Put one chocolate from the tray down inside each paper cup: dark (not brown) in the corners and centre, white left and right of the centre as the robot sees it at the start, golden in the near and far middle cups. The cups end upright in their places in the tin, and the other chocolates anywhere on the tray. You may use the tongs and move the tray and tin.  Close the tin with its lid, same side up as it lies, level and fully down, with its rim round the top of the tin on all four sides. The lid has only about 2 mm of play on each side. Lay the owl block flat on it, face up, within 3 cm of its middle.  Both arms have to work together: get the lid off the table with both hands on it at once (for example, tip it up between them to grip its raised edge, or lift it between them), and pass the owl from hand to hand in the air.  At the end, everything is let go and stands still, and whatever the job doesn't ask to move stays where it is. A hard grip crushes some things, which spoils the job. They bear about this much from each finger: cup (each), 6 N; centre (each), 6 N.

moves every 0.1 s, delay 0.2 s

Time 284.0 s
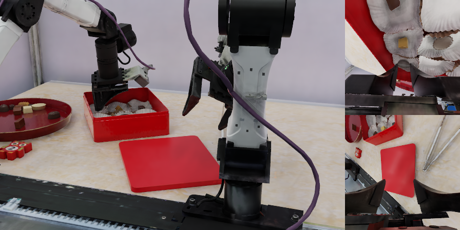C519 R511585486453568556587545519086 L443605564504597523514522403037

L501500500501500500507
hold
hold
hold
L499498500
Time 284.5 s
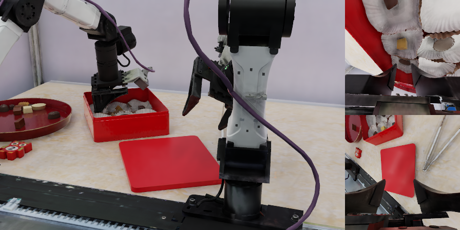C519 R511585486453568556587545519086 L442606564504597523514523404045

L499477500
L499457500
L488443504499499498495
L478436508498499495495
L463452507496499494500
L452466508494500492500
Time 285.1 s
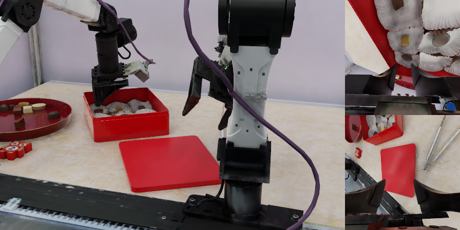C519 R511585486453568556587545519086 L440596566504597523516522404041

L454478508494501491500
L458487506493503490500
L463492505493504490500
L467493504494505489500
L465491505494505489500
